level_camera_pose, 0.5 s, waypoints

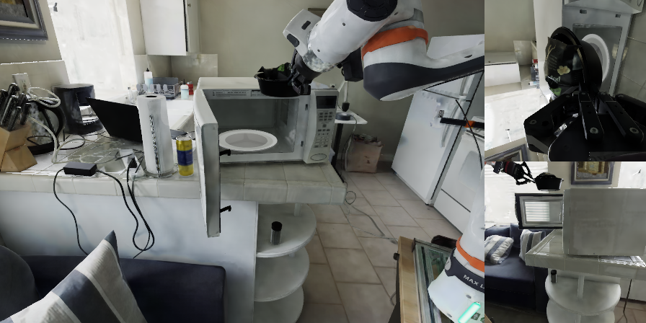R 141 80 738, -15 44 88, 9 90 -43, 10. Camera 440, 1 41 91, 100 -2 0
R535520434485544588509590457010

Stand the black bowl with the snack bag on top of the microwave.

R530508468486546588509589455000
